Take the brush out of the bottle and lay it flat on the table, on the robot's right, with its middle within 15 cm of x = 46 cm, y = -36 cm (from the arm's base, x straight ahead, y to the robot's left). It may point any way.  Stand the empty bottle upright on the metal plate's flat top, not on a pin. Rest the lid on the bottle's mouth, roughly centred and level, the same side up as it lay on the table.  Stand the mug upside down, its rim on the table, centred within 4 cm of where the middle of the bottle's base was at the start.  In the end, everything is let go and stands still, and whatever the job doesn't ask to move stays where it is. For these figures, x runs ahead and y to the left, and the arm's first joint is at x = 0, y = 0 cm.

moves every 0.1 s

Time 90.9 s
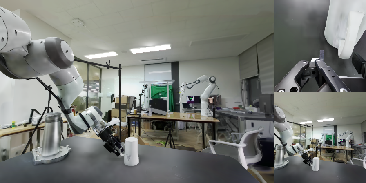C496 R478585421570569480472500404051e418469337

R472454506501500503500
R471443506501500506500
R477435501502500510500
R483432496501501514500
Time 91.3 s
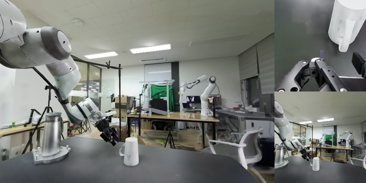C496 R470570426567572483473503404051e417460335

R488437491501501516500
R491443488501501516500
R493454487501501515500
R492463487500500513500
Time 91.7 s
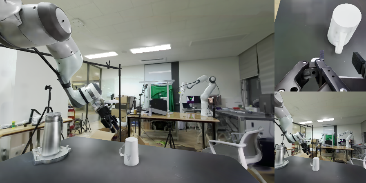C496 R469554426559579485472503404051e420448329

R491475489500500511500
R491483490499500509500
R492491491499500507500
R494497493499500505500
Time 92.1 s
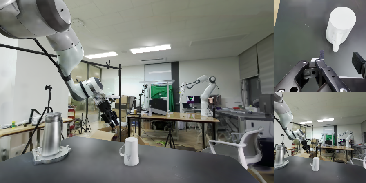C496 R468547425554583486472502404051e422441326

R495500493499500504500
R496501494499500504500
R496500495499500504500
R496500496499500504500
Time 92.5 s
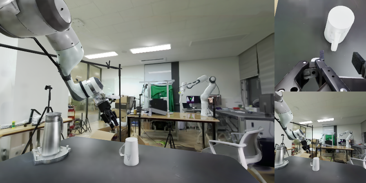C496 R468547424552584485472501404051e422441325

R497499497499500503500
R498499498
hold
hold
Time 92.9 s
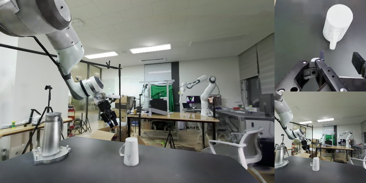C496 R467547423551585485472500404051e422440325

hold
hold
hold
hold
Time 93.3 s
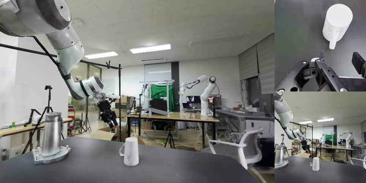C496 R467547423550585485472500404051e422440325

hold
hold
hold
hold
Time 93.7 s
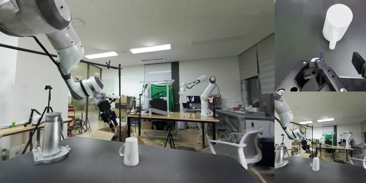C496 R467547423550585485472500404051e422440325

hold
hold
hold
hold
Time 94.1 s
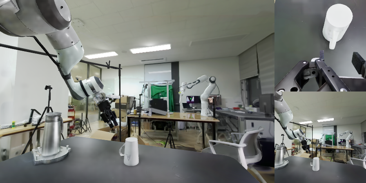C496 R467547423550585485472500404051e422440325

done
